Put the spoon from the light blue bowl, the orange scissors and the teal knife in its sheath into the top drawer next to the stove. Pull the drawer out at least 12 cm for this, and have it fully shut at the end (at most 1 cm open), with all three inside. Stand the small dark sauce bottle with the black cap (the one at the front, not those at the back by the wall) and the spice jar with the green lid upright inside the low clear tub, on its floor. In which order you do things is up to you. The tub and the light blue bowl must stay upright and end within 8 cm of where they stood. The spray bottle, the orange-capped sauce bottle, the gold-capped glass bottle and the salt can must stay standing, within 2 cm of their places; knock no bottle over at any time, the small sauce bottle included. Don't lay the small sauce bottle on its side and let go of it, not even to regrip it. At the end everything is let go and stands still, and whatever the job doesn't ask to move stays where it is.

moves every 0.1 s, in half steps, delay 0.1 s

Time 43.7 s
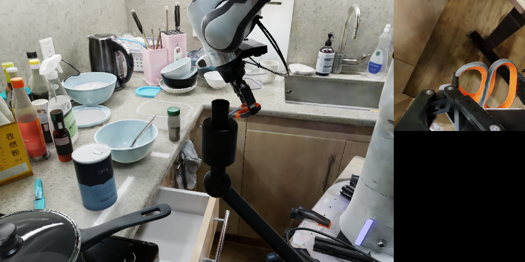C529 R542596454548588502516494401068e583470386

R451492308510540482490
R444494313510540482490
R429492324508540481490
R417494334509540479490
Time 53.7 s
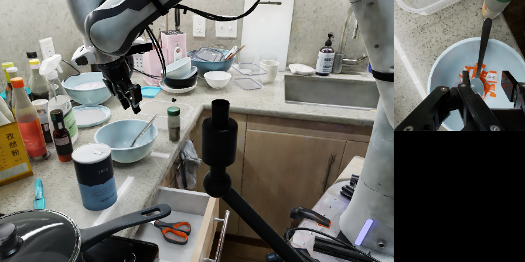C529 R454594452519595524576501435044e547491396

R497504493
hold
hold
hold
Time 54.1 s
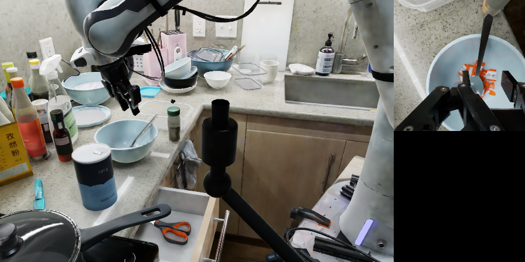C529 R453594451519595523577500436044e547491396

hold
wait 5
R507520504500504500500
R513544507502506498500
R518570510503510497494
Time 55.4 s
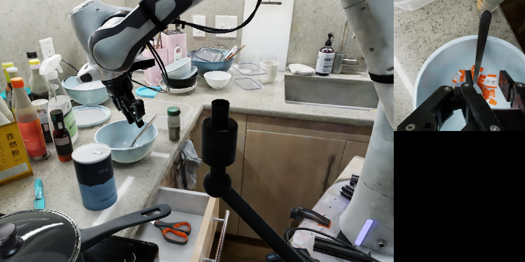C529 R457606452523595520573496432037e544495398

R514556522510506502500
R510542521510504502500
R510532521510504502500
R506520518512504503500
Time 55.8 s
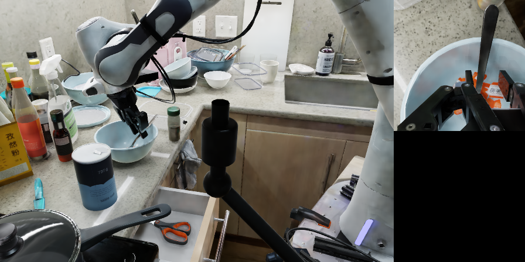C529 R458615453524595519572496431037e542498400

R505512515512504503500
R503506513510502502500
R504504511510502502500
R504504511510502502500
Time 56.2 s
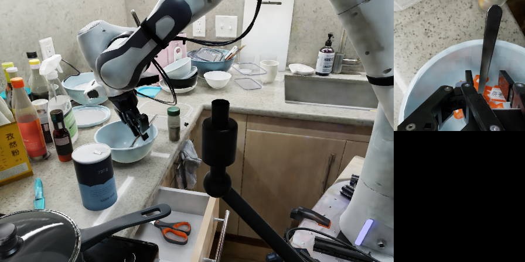C529 R459617453524595519572496430037e541498400

R504504511510502502500
R505504507508502502500
R503502503506502501500
hold
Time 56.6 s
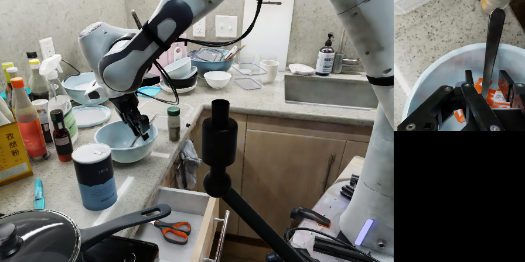C529 R459617455523595522571499430037e541498400

R502494498
R502494498
R502494498
R502494500
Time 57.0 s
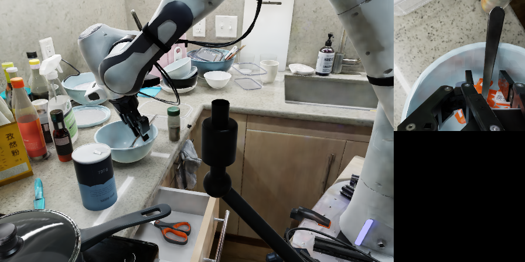C529 R459618455523594523571500429037e541498399

R502496500
hold
hold
hold
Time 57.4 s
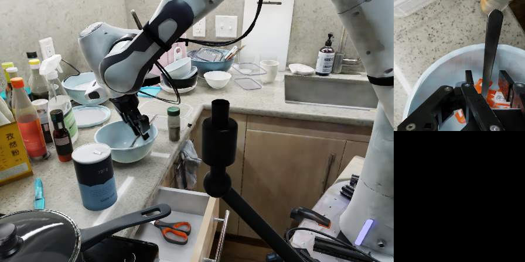C529 R459617455523594523571500429037e541498399

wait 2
R500500500500498500463
R500500500500498500463
R500500500500498500466
R500500500500500500476
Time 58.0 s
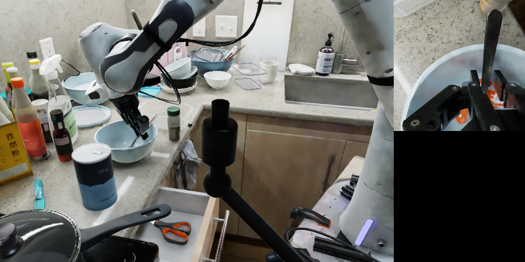C529 R459617455523594523571500429019e541498399

R498500500500500500485
R498500500500500500490
R498500500500500500490
R498500500500500500490
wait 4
R502474502
R505450505
R508420508
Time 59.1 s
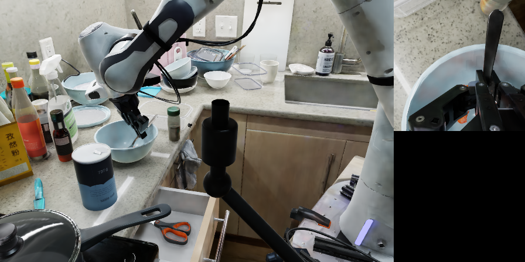C529 R459616455523594524571501429010e542497399

R515396507
R520372502
R521354497
R538370451495512493490
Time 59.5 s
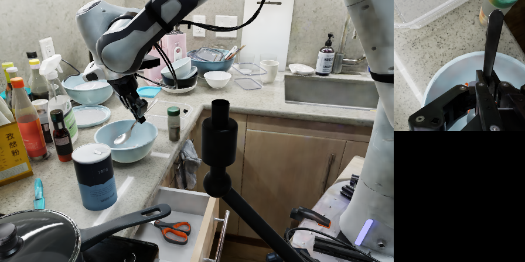C529 R459601457522594526570503429010e546492396

R555392404496524491490
R570434354496536489490
R583468322497546487490
R592490310499550485490
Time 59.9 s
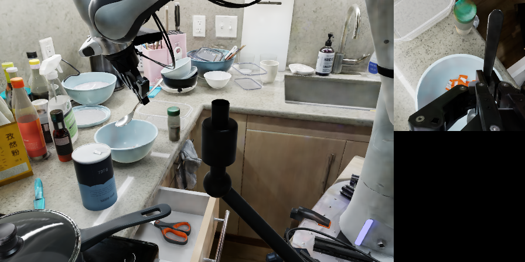C529 R466585445529593523562501422010e553484390

R599498309499552485490
R602508314501552486490
R601514318501554488490
R599532324503552488490
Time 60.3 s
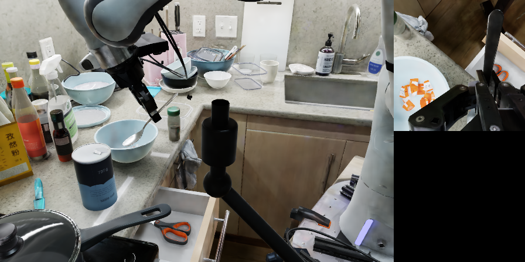C529 R478585417540590516541498409010e559479382

R597546327503552486490
R592566338503550486490
R584580347501546488490
R568580372500540490490
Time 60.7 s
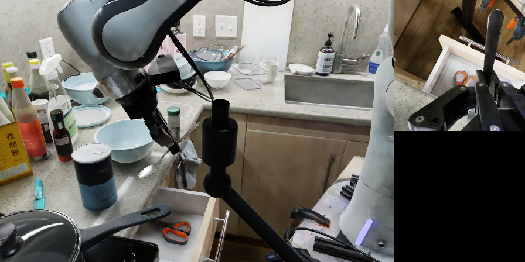C529 R491593391549587508518499402010e563476377

R555572392501536494490
R532546429501526496490
R513524460498516498490
R499508479498510500490
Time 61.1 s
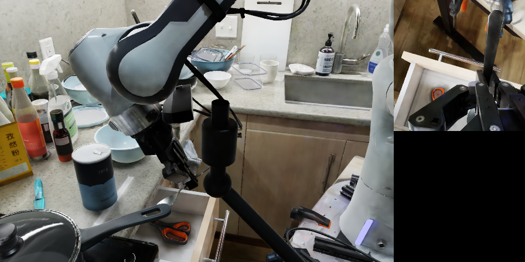C529 R500603377553585503504500400010e563476375

R493502486496508501490
R493502486496508501490
R493502486496508501490
R494502490496506499490
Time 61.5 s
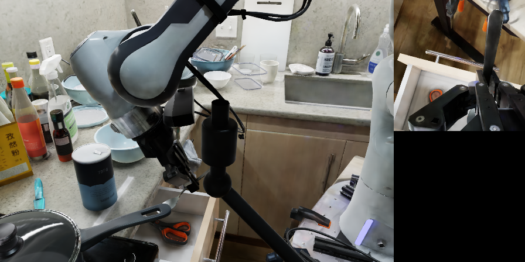C529 R500604376553585501502500400010e563476375

R495500495
R495500497
R496500499
R494500499
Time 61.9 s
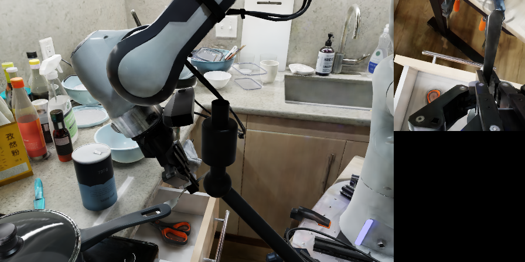C529 R500604375552585499500499400010e562476375

R496500499
hold
hold
hold
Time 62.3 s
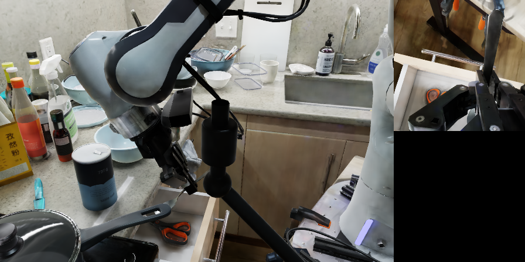C529 R499604375552585499500499400010e562476375

R502498500
R504496501
R504496501
hold
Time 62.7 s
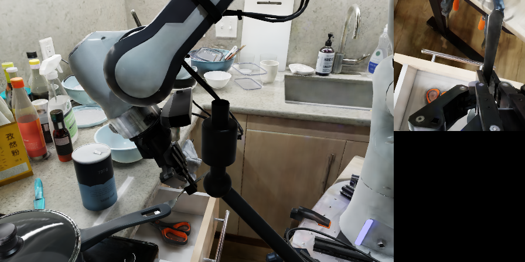C529 R499604375553585499500498400010e562476375

hold
hold
R502524500
R502548500
R496582501501500504490
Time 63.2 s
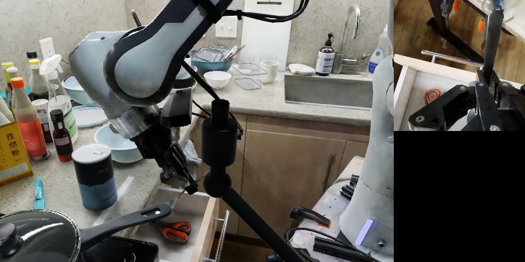C529 R500605375553585498500498400010e561477376

R489612504502500509490
R474622506504502517490
R460618512505504524490
R447606519507504532490
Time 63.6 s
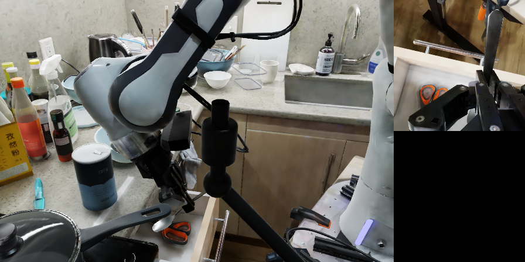C529 R497618374550587497498498400010e555481377

R437594523508506537490
R437586525508506539490
R439584525507504541490
R445584525509504543490
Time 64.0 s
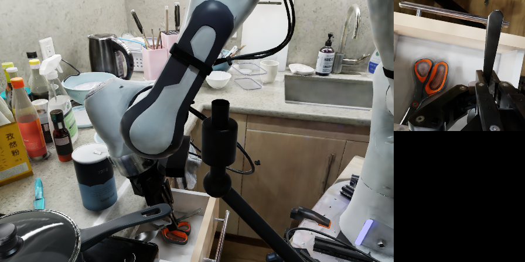C529 R487633375533594496494498400010e549485378

R452586522509502543490
R465586521510500547490
R474586517509500549490
R489582514508496553490
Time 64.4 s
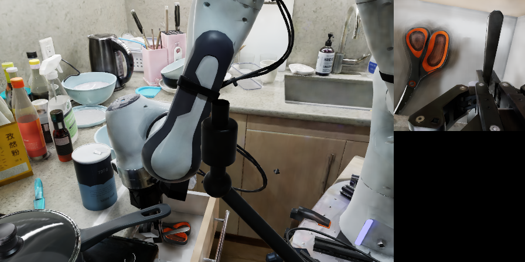C529 R478645377511599498491499400010e543490380

R502578509508494555490
R511564507507492549490
R514552503507492543490
R510528502504494528490
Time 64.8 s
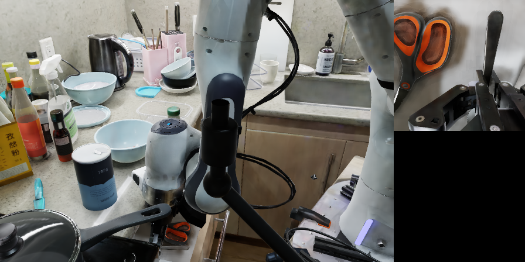C529 R476657379485599500492499400010e537497378

R505510503505494515490
R501496504504496509490
R499488506505496507490
R499488504503496505515
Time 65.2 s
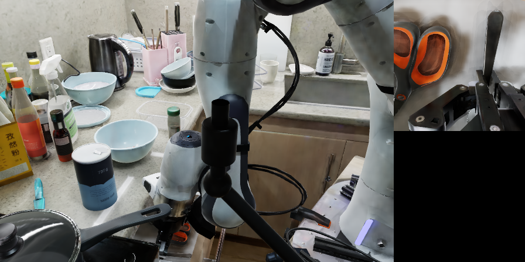C529 R477661379478598501493499400010e533501377

R502490502503496505515
R504490501503496505515
R506492501502498502506
R508494500
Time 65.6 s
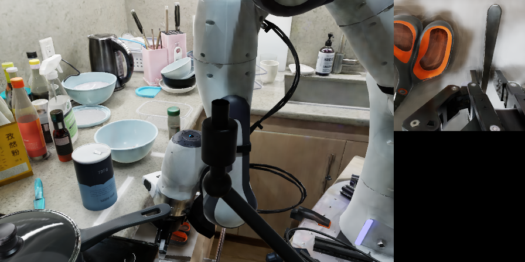C529 R476660379476597502494500400025e533501376

R506496499
R504494501
R502494500
hold
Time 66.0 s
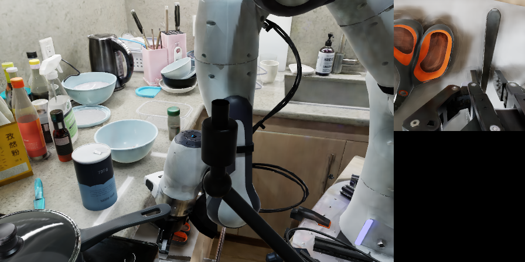C529 R477660379476597502495501400024e533501375

hold
hold
hold
hold
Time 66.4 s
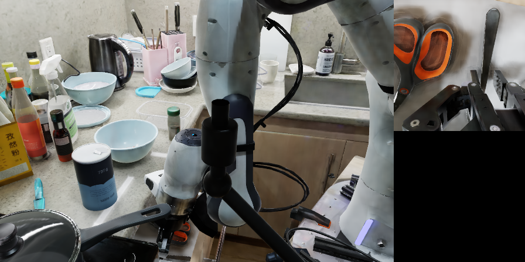C529 R477659379475597502495501400024e534500375

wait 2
R504478499499500494500
R509454498500500490500
R515410497498500483500
R520374494497500477500
R528342494498500473500
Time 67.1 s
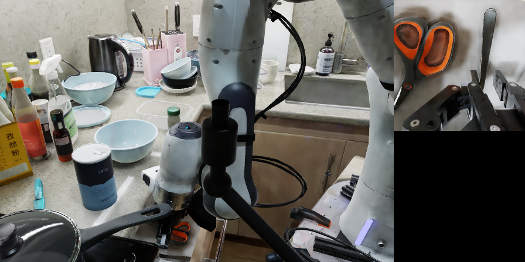C529 R478654379481598502494501400024e539495376

R533322497498500471500
R529314515497498475505
R522318530497498479505
R504334562497496487513
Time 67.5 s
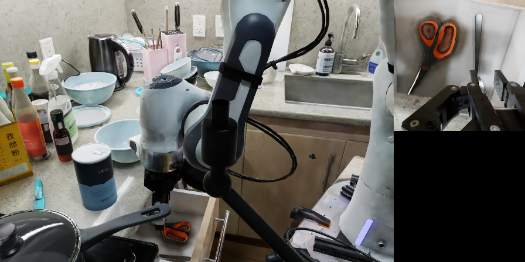C529 R480630380495600502492502400028e558479378

R484352587497496493510
R463368602496498499516
R447380609495498503509
R424392608496500509513
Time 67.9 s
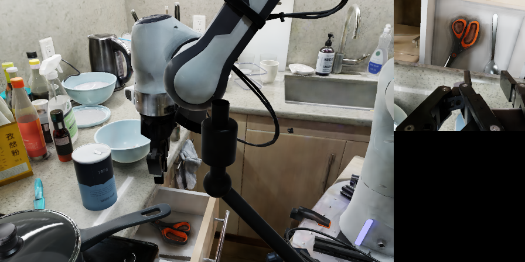C529 R479606394499600504491504400045e574471377

R407400604495502513506
R384410595496504518509
R367420589496506520500
R346434582497508522500
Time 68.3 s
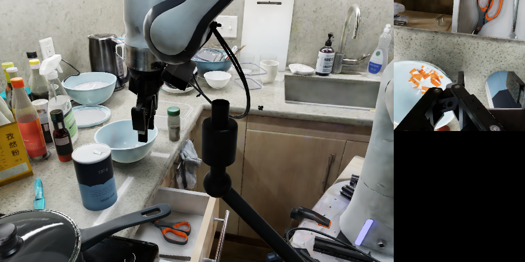C529 R468589412491599506486505401057e576471379

R331448577497510524500
R319462574498512526500
R309470572500514529500
R308474569499516531500
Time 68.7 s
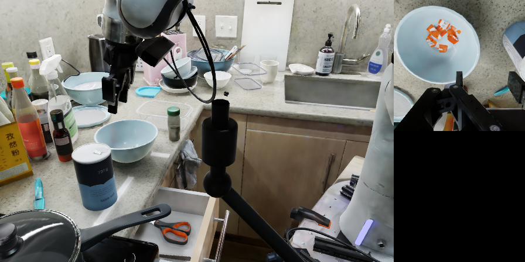C529 R449578425479597509479505402059e568474383

R308476567499518531500
R329480560500516529500
R345484551501514525500
R386496532500508516500
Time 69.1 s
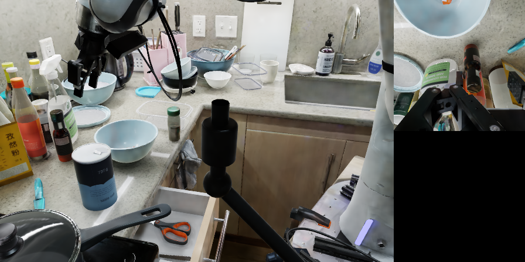C529 R427572435466593513470503405059e557480388

R421506515500504510500
R448510505499500506500
R463510500
R469510499
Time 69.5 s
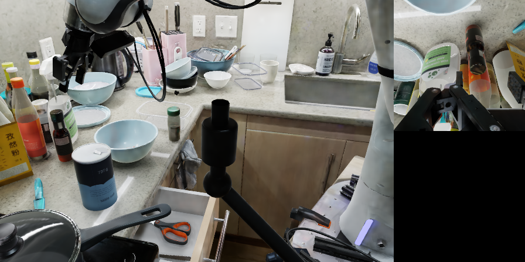C529 R418571438463592515467502406059e552485390

R472510498
R476512497
R482510498
R490506498
